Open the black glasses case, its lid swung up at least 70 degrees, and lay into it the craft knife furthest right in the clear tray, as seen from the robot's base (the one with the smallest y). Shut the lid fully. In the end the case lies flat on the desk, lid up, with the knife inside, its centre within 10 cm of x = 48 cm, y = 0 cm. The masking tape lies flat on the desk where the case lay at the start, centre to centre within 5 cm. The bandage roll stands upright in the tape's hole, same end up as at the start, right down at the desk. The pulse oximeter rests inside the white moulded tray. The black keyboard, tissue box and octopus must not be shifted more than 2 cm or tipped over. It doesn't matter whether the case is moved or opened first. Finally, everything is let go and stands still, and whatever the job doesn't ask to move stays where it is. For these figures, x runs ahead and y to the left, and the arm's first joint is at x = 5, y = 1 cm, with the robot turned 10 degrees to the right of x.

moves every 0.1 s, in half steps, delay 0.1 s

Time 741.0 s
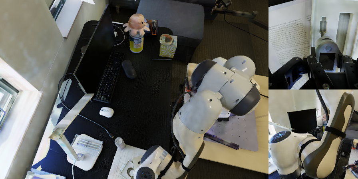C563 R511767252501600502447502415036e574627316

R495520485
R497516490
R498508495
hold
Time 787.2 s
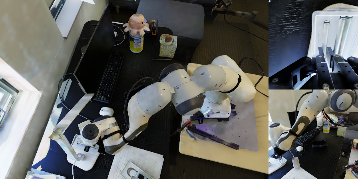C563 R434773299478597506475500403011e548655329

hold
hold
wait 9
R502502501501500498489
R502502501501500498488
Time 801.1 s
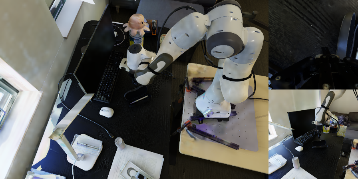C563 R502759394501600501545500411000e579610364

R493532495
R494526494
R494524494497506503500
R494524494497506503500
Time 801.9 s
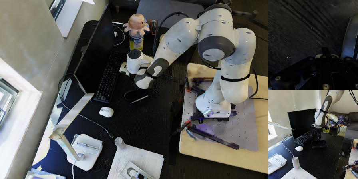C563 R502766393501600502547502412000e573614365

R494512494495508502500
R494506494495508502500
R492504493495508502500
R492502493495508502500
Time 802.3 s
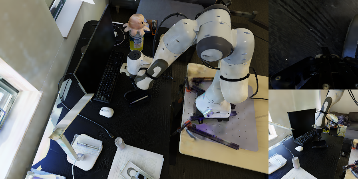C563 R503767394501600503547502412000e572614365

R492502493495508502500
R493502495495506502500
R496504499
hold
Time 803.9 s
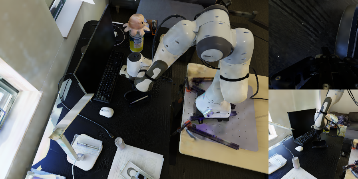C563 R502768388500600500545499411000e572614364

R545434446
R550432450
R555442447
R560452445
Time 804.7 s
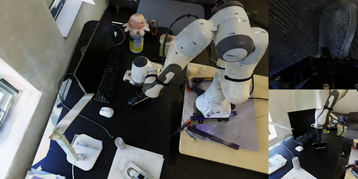C563 R508760372499600498544499410000e583607359

R546508461
R539508469
R531508477
R528508482
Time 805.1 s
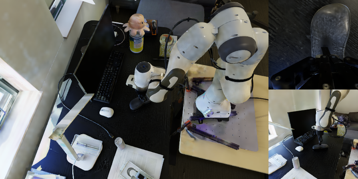C563 R512763366500600499545499411000e583607357

R522512485
R520514486
R519512490
R517516489
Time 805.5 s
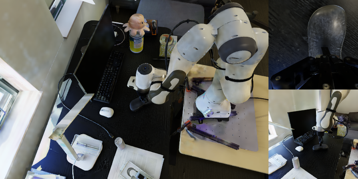C563 R514764365500600499545499411000e583607357

R517518489
R517516489
R518514492
R518514492
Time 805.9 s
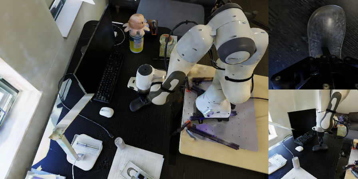C563 R513764365499600499545499411000e582608357

R518514492
R518514492
R518514492
R518514492
R518514492
R518514492
R518514492
R518514492
R518514492
R518514492
R518514492
R518514492
R518490492
R518468492
R525430507503504497500
R532392524503506497500
R543388552503508499514
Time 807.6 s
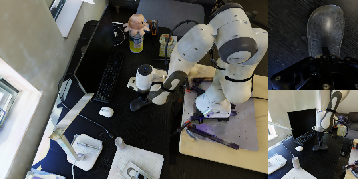C563 R514761366500600499545499410000e586606358

R554398570502510501506
R565422580502512501506
R562454558503508499494
R561466560503506497505
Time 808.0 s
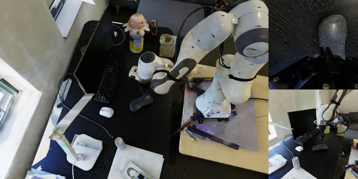C563 R516750375499600499539500408006e597602360

R560470564501506496505
R562466575501506496505
R552468561
R554466562503504499504
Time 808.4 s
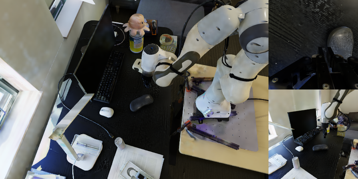C563 R521747385500600499535500406011e602601362

R556464563503504499500
R561462573503504499500
R554466556
R556464558500504500505
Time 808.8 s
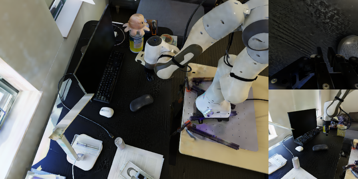C563 R525744395500600500531500405015e607600364

R557464561501504498505
R562462571501504498505
R553468553
R552466557501504498505
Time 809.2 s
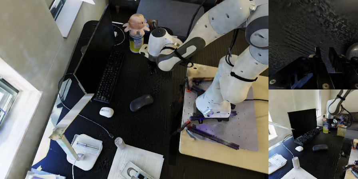C563 R531740407499600500527500404020e611599365

R549464560501504498505
R552462574501506498500
R543466558
R545464563503504497514
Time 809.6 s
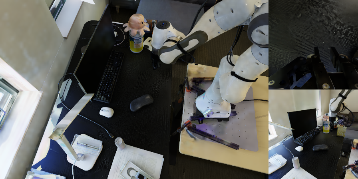C563 R536738416499600499523499403025e615599366

R547464566503504497514
R550462575501506496514
R543466558
R546466561501504496500
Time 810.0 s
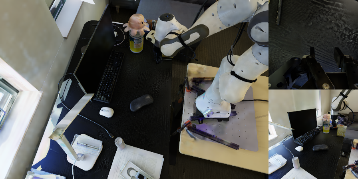C563 R540735425499600500520500402039e616599367

R545466563501504496500
R550464573501504496500
R543470558
R545474563501504496500
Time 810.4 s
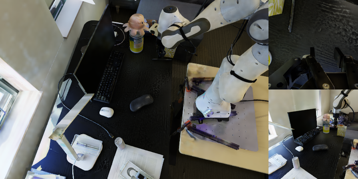C563 R544731435498600500517500401039e617599368

R546478567499506496500
R548480579499508496500
R541486564500506494500
R539494569500504494500
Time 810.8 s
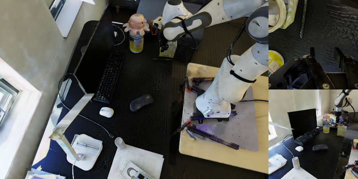C563 R549728445497600501513501401039e618599369

R533502567498500493500
R533506569498500495500
R531506566496500494500
R526506547498500493500
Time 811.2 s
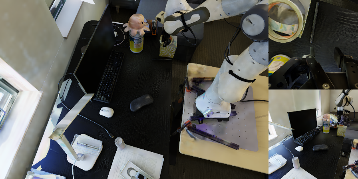C563 R553727454497600501513502401039e615600371

R521506537498500493500
R517506529498500495500
R518506528
R520506526
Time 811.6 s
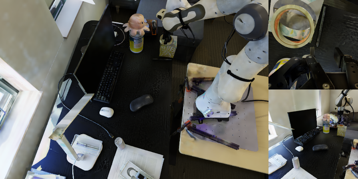C563 R555728461498600502513502401039e611601373

R520504526
R517504523
R516504521
R516504521
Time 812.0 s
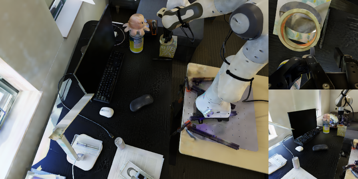C563 R556728464498600502513502401039e609601374

R515504516
R515502512
R513500505
R512500502
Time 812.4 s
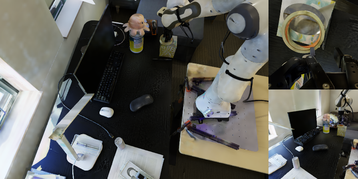C563 R556729466499600502513502401039e607602375

R513500500
R510500501
R506500502
hold
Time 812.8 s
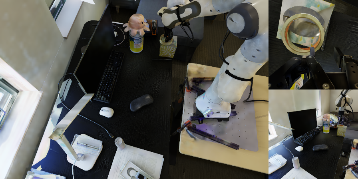C563 R558729466500600501513501401039e607602376

hold
hold
hold
hold
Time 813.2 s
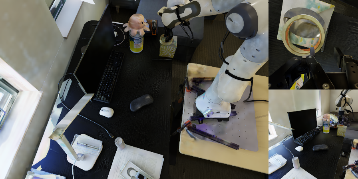C563 R558729466500600500513500401039e606602376

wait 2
R515508501
R531516503
R533540503
R530560500
R520572499
R513576500
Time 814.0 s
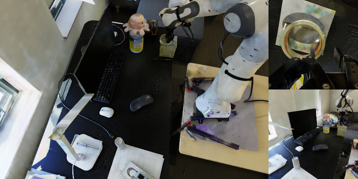C563 R561733467500600499513499401039e604603377

R510564501
R506552500
R504532499
R504518499
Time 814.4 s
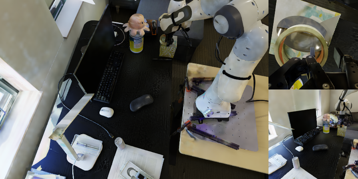C563 R562742467501600499513499401039e598605380

R504506499
R504502499
R504502499
hold
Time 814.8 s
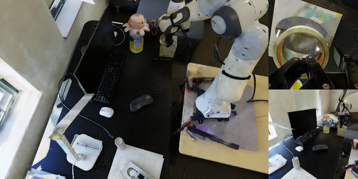C563 R562743467501600499513499401039e596605380

R503502497501502503460
R503502492499502502460
R501500492499500502461
R498498493499500502478
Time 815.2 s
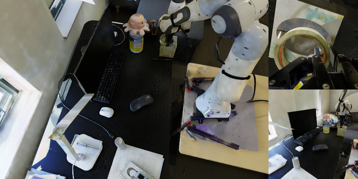C563 R563744467501600500512500401011e597606381

R498496493499500502490
R500496494499500502490
R500496494499500502490
R500496494
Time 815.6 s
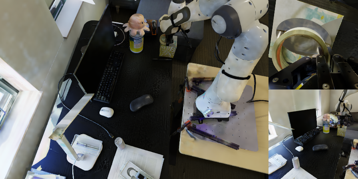C563 R563744467501600500512500401011e597605381

R499496496
R499496497
hold
R497474501
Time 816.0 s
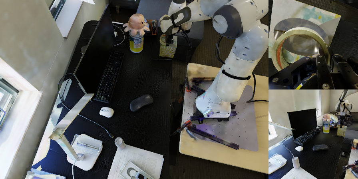C563 R563743466500600500512500401010e598605380

R496452501
R476442485
R458440470
R450448463
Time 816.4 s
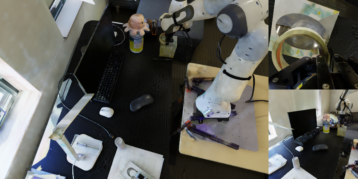C563 R560738465497600500513500401010e602603378

R436468454500502494490
R432486448501504492490
R428500447501504492490
R452504462501504490490
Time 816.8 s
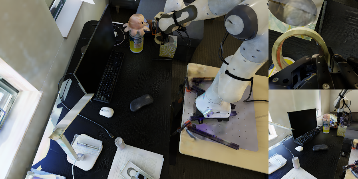C563 R550733459496600499514500401010e605602375

R453504464503504491490
R451504464503504491490
R441506458503504491490
R454506469503504491490
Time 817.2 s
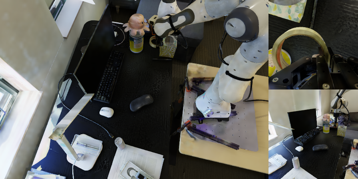C563 R541734451496600498514499401010e603602374

R448506469503504491490
R443506469505504491490
R432506465505504491490
R446506479505504491490
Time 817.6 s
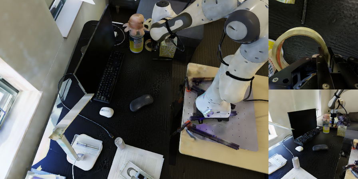C563 R533734444496600498514498401010e602602372

R440508478505504491490
R435510479505504491490
R425514473505504491490
R438516484505504491490
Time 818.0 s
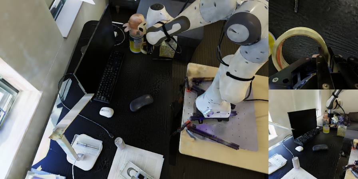C563 R523732436496600498515499401010e600602371

R433520480503506491490
R427522478503506491490
R415522470503506491490
R432520478503506491490
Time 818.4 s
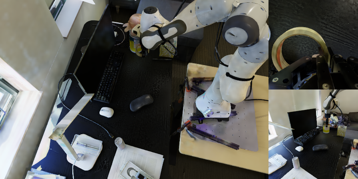C563 R516733432496600499515500401010e597603370

R428530474501506490490
R427536472501508490490
R418542467501508492490
R420564467501508492490
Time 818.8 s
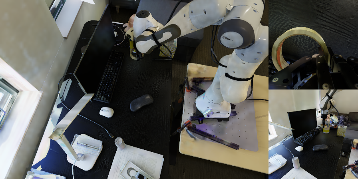C563 R505734425496600499515500401010e590605369

R427584472501506492490
R435600481503506491490
R451614495505506491490
R463622504505506493490
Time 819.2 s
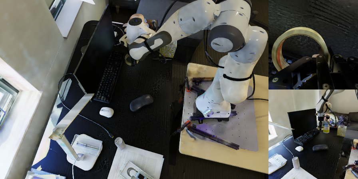C563 R499742419497600498515498401010e583608368

R471626509505506493490
R478596513504506495490
R482592515504504495490
R484586515
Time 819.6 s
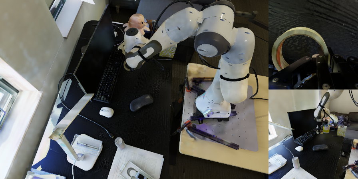C563 R496756418499600499513499401010e573615369

R485584514
R485582514
R486574514
R486566514
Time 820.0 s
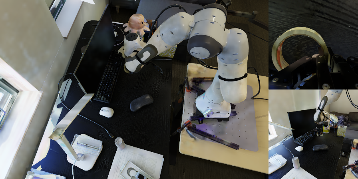C563 R496763418499600500512500401010e568618370

R487558512
R488552510
R488550510
R488550509
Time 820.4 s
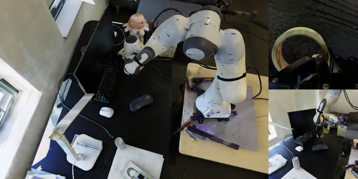C563 R496768419499600500512500401010e566621372

R488550509
R488550509
R488544509
R490540509
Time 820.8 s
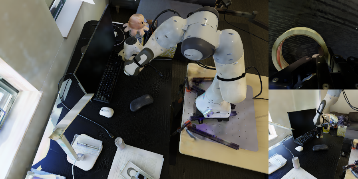C563 R496771419499600500512500401010e564623372

R490534509
R490532509
R490530509
R490530509
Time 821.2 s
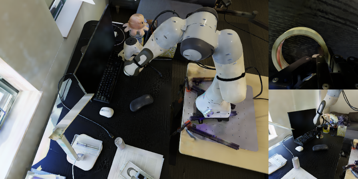C563 R496772419499600500512500401010e563624372

R491530507
R494524506
R497514503
hold
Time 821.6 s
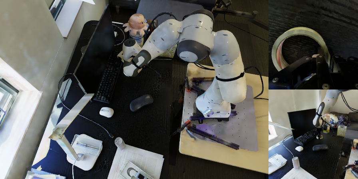C563 R494776420500600500512500401011e561626373

R500496500
R503496499
R503496499
R503496499
R503496499
R503496499
R503496499
R503496499
R503496499
R503496499
R503496499
R503496497
R503496497
R503496499
R503496499
R503496497500500500526
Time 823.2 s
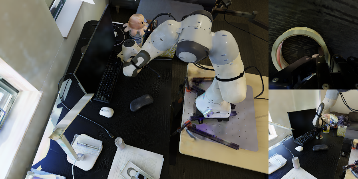C563 R494776420500600500512500401011e560627373

R503496497500500500526
R503496497500500500526
R505496498500500500515
R505498498
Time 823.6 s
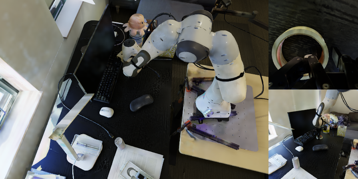C563 R494775420500600500512500401035e560627373

R505500498
R504500499
hold
hold
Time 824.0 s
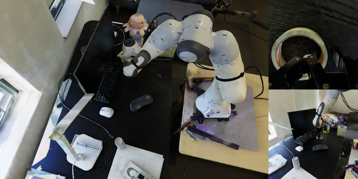C563 R495775420500600500512500401036e561626373

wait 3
R499474502
R499448502
R499404496
R502368488
R503360450501508498500
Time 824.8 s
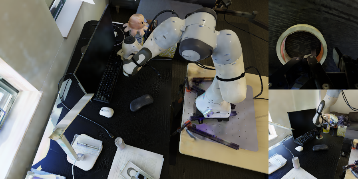C563 R493769420499600500512500401036e564623372

R502366416501520496500
R502410393501528496508
R502450388504530495508
R503480397504528495507
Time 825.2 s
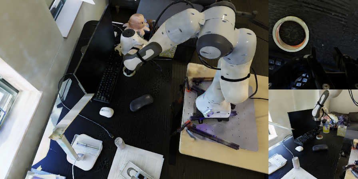C563 R491750409498600498504498400040e575613366

R504498429506522494500
R499500436506522496500
R495496437508526496500
R492492427507528498500
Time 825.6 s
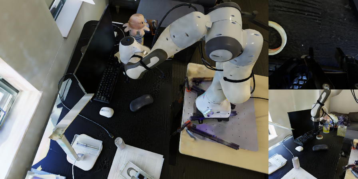C563 R491749394500600497493497400044e578610361

R492490440507522498500
R489488435506522500508
R490488433506524500508
R489490424506528500508
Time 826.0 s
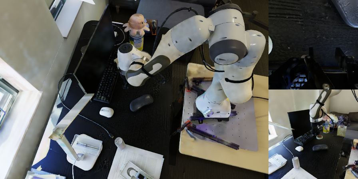C563 R490748382500600497482497402047e579609358

R489490435507522498500
R489492430507522498500
R488490428506524500500
R487490419506526500500
